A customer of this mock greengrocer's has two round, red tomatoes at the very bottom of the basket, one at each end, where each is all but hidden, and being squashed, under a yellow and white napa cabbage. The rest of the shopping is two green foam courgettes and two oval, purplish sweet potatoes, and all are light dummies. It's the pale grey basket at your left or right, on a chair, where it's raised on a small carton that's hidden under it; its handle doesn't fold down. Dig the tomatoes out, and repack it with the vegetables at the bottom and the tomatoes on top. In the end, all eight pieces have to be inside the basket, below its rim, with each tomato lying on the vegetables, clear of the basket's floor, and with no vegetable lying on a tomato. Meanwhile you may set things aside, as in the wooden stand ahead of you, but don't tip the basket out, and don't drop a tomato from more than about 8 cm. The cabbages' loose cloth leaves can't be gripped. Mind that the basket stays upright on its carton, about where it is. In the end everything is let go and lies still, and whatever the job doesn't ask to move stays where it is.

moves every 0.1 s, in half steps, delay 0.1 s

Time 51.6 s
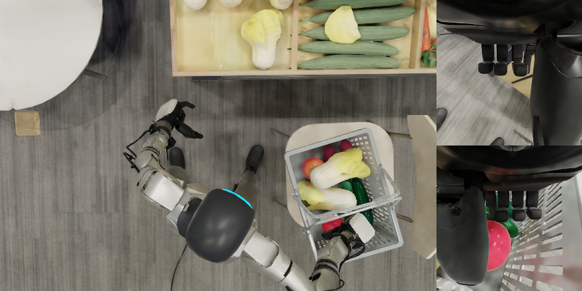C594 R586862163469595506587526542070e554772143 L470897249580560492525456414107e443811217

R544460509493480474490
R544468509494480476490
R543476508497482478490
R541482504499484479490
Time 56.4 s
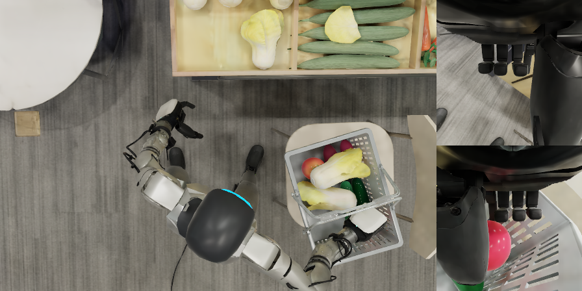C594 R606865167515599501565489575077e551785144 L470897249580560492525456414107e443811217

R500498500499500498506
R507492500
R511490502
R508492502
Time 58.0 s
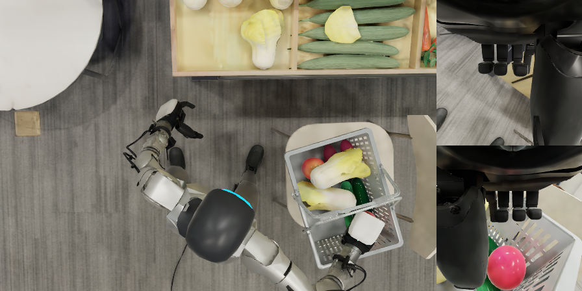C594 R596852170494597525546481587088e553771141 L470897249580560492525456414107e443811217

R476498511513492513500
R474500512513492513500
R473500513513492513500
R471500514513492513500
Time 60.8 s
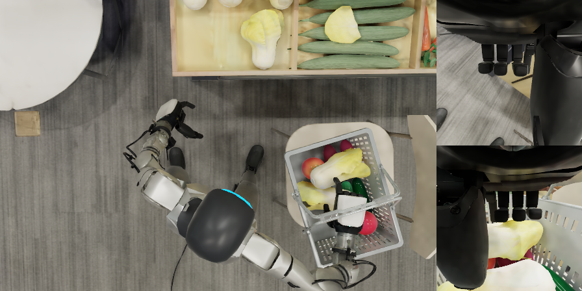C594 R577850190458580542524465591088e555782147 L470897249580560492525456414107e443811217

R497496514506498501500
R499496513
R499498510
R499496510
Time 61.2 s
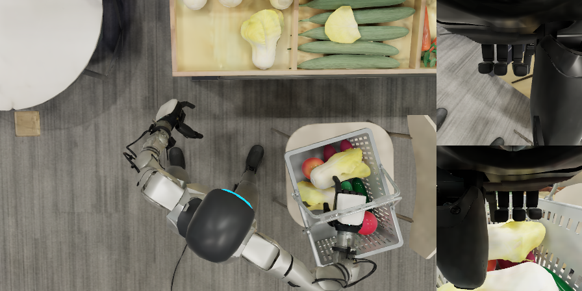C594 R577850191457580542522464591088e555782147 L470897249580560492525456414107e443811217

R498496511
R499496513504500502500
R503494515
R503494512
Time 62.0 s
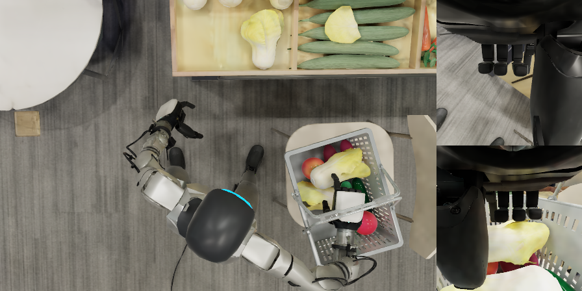C594 R576850193456580542520463591088e555782148 L470897249580560492525456414107e443811217

R499496506
R500496507
R501496509
R502496506
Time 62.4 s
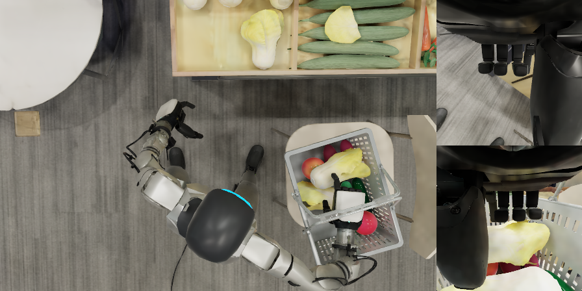C594 R576850193456579542520464591088e555783148 L470897249580560492525456414107e443811217

R502496503
R502498503
hold
hold
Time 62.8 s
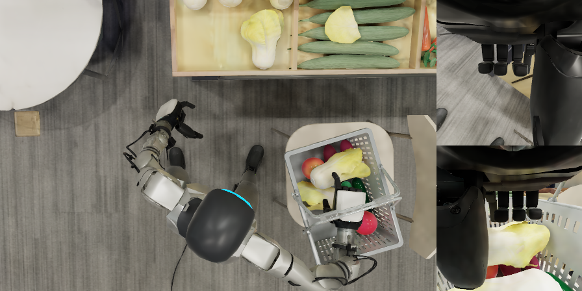C594 R576850194456579543521462590088e555783149 L470897249580560492525456414107e443811217

hold
hold
R500504512501496497500
R501508521499494496500
R501514523498492494500
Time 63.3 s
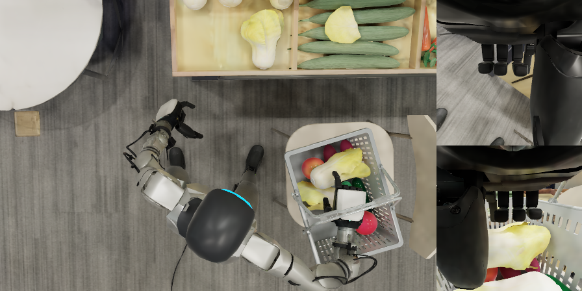C594 R577850196456578544520461590089e556784149 L470897249580560492525456414107e443811217

R500516519496492493500
R500512512495494496500
R505512508493494493500
R507514510493492490500
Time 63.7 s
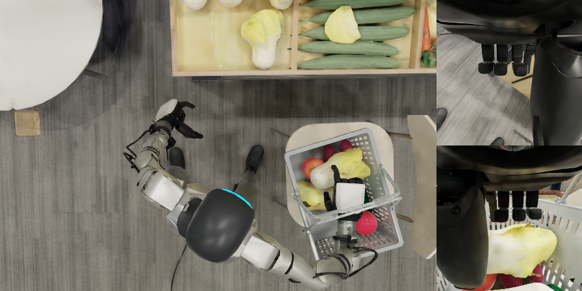C594 R577851199457580541516462591089e556785152 L470897249580560492525456414107e443811217

R507516510493492490500
R505514508493492490500
R507512507493494490500
R504512507495494492500
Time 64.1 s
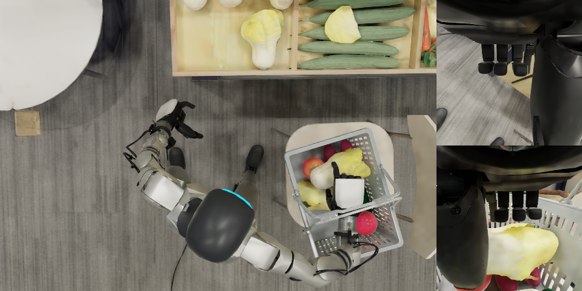C594 R579854201460584537510464593089e557786153 L470897249580560492525456414107e443811217

R504512507495494492500
R503512505496494493500
R505512504496496493500
R502512503496496493500
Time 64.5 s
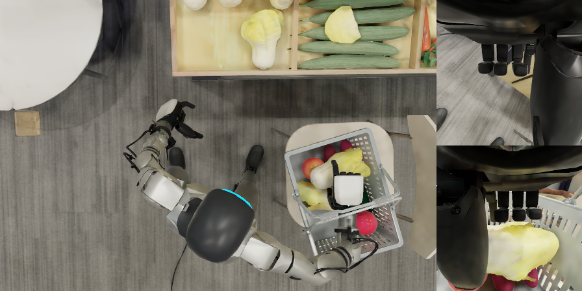C594 R579856202462586534506466594089e557787154 L470897249580560492525456414107e443811217

R502508503496496493500
R503508505496496493500
R501506504497496495500
R503506505498496494500
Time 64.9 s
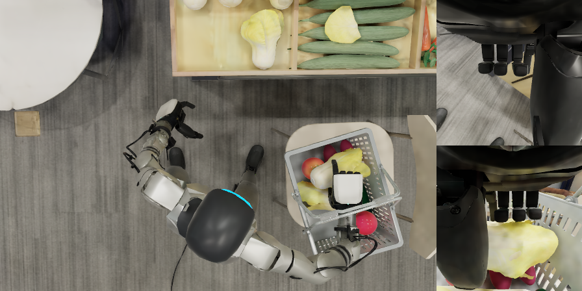C594 R580857202465588532504468595089e557787155 L470897249580560492525456414107e443811217

R501504504
R502504503
R502502503499498496500
R502504503497498495500
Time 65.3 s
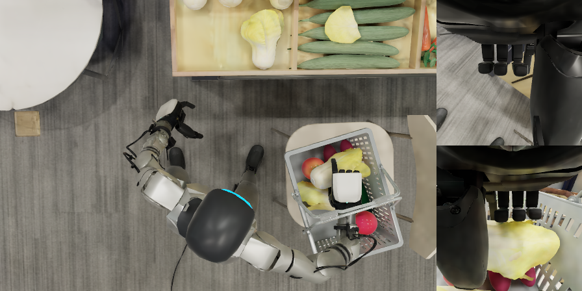C594 R580858203465588531503468595089e557788155 L470897249580560492525456414107e443811217

R502504503497498495500
R503502505
R508502505498498494500
R506502506498498494500
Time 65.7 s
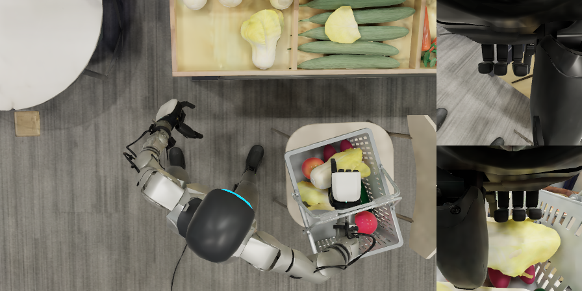C594 R580859203467590530502469595089e557788155 L470897249580560492525456414107e443811217

R505504504498496494500
R502504503
R499504503498498497460
R499502503499498498460
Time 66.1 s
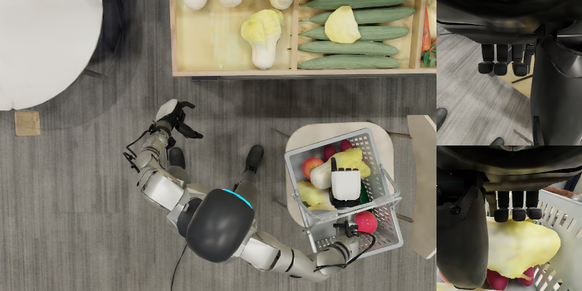C594 R581860203469591528500470595072e557788156 L470897249580560492525456414107e443811217

R502498503501498497460
R501498502499500498460
R499498503502498499460
R503496505502500499460
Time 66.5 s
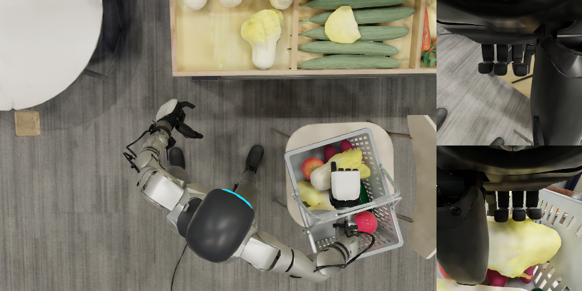C594 R580860203469591528500471596066e557788156 L470897249580560492525456414107e443811217

R502496503
R499496503
R502498503
R503498501
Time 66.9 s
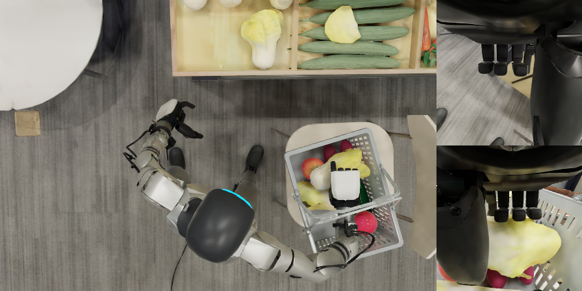C594 R580860203469591528500471596066e557788155 L470897249580560492525456414107e443811217

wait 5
R501496502504504502490
R502494506508508505490
R502488511517516508490
R502484513521522510490
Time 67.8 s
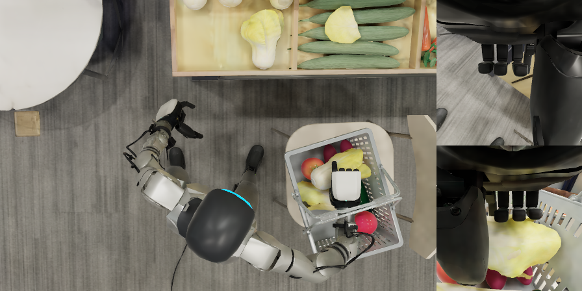C594 R581859204469589533504467594066e556788154 L470897249580560492525456414107e443811217

R504478509527528511490
R507472510529530512490
R508466502531532511490
R512462492530534509490
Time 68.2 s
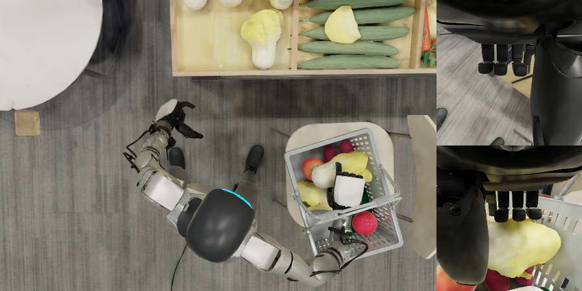C594 R581856204470581550524455586066e553789150 L470897249580560492525456414107e443811217

R511466488523530506490
R513470487517522501490
R513474484513518498490
R513478480509516499490
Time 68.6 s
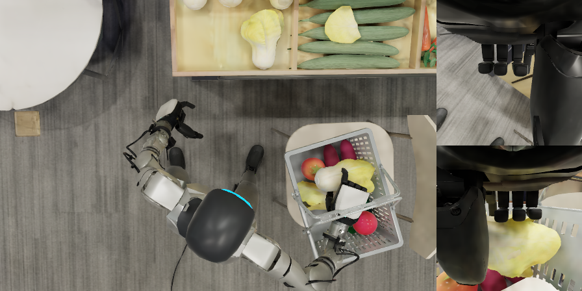C594 R583852200477575562538448576066e550788145 L470897249580560492525456414107e443811217

R512480478509516499490
R510480479507514500490
R509482477506512498490
R507482474503512498490
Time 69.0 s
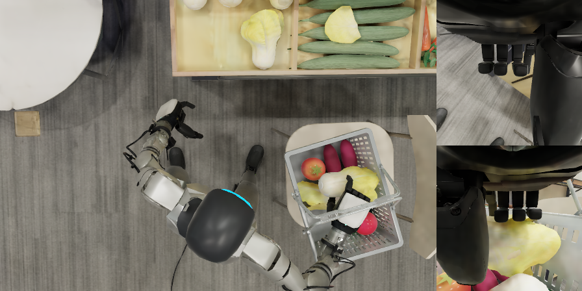C594 R585849195484573566545446571066e548786141 L470897249580560492525456414107e443811217

R509484473503512498490
R510482475503512498490
R507486478503510498490
R506488477502510499490
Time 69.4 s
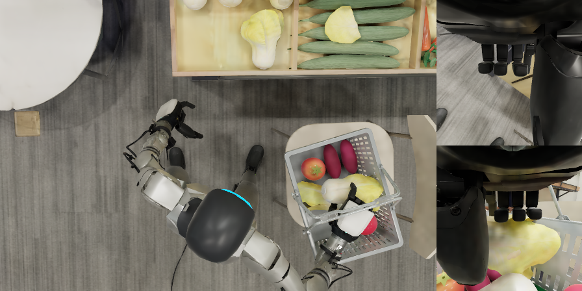C594 R587846191489572568549444567066e547783139 L470897249580560492525456414107e443811217

R504488473502512499490
R505488471501512497490
R506486470501514497490
R506488477501510497490
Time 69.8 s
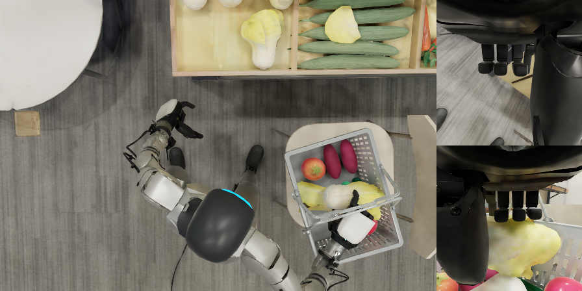C594 R588845186495572569554444563066e546781136 L470897249580560492525456414107e443811217

R505488478501512497490
R504488473499514498490
R504488469499518498490
R505490478499514498490
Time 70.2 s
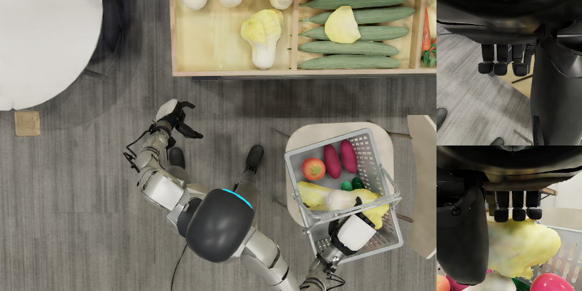C594 R589842181502573568558444558066e544778134 L470897249580560492525456414107e443811217

R505488478499516498490
R504486473499522498490
R502488475499522498490
R501486480498528501490
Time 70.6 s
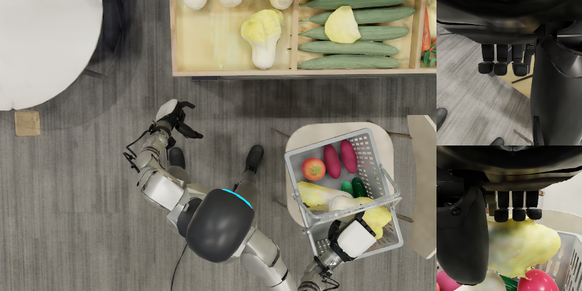C594 R590840177511573567564443551066e542774132 L470897249580560492525456414107e443811217

R499484479497534507490
R496486483496540512490
R496484493498540516490
R493488497497536521490
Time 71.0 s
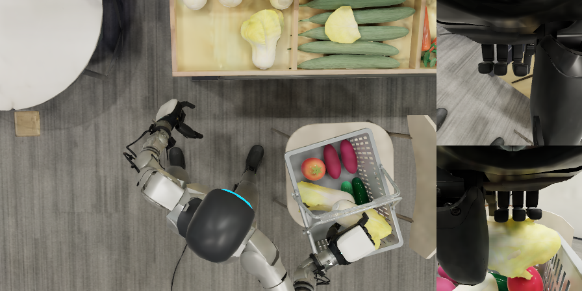C594 R590838174522575562579449535066e541770130 L470897249580560492525456414107e443811217

R490492499496532524490
R491498501497530528490
R491502501496528531490
R490508499496522534490
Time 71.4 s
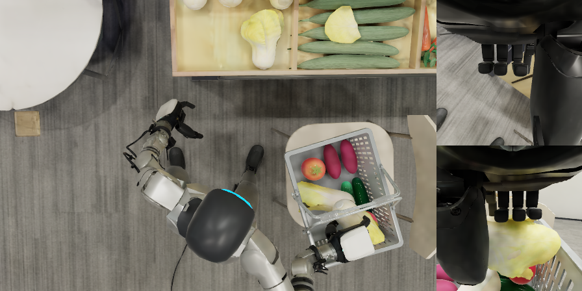C594 R589837175519580557592465518066e541767131 L470897249580560492525456414107e443811217

R489512498495518537490
R491518497496516538490
R491520497496514538490
R493524493496508538490
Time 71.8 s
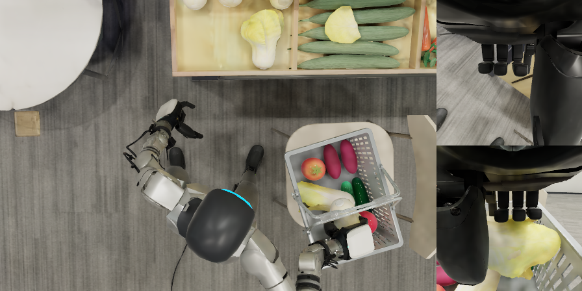C594 R586841175504585553599490508066e544765132 L470897249580560492525456414107e443811217

R496526491495504539490
R501516494496502524490
R503516491495498522490
R500522486494492528490
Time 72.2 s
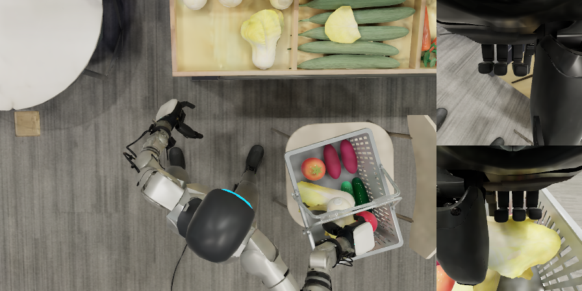C594 R584845174487585551599511506066e547763135 L470897249580560492525456414107e443811217

R503518486495492522490
R500520478493490519490
R498522471491486520490
R499522469490484518490
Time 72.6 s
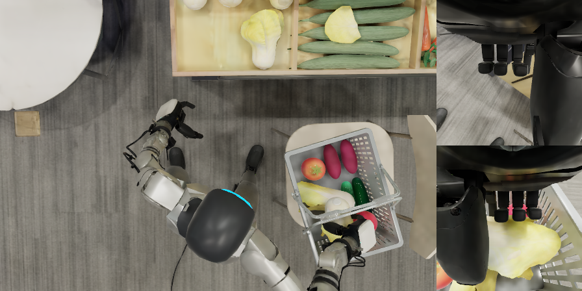C594 R584847174474583549596524511066e549763137 L470897249580560492525456414107e443811217

R496522469493484514490
R491524468493486514490
R491526468492486513490
R490524466492486513490
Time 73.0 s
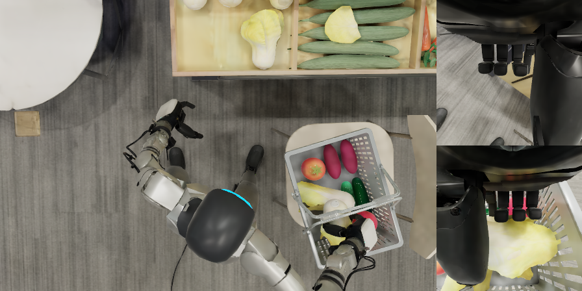C594 R584850172461580545592534520066e551764139 L470897249580560492525456414107e443811217

R489520469491490508490
R490520470492492505490
R492522477493492504490
R496522479496492505490
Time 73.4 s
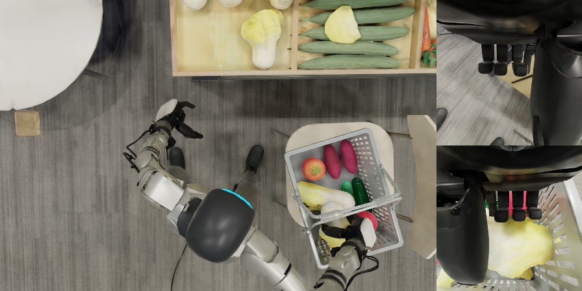C594 R583853170455579542589538524066e552767140 L470897249580560492525456414107e443811217

R494522476496492505490
R494520476493494504490
R492518477493494504490
R493518478495494503490
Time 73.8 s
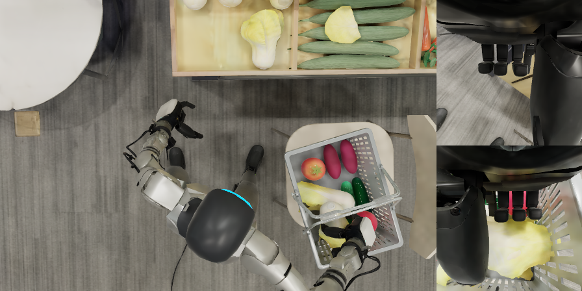C594 R583855170452578541588540527066e552770140 L470897249580560492525456414107e443811217

R494516480495494503490
R495516482494494502490
R495514484494496502490
R495514484495496503490
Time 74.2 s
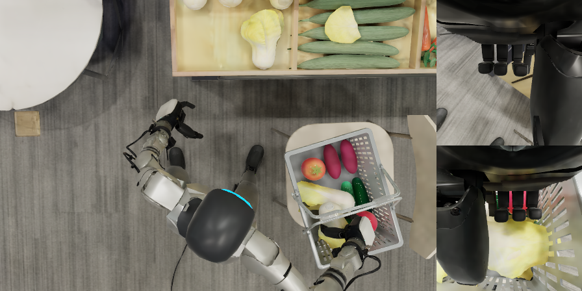C594 R582857169451578539587541529066e552772140 L470897249580560492525456414107e443811217

R495512484
R496512483
R496512483
R496512486497496502490
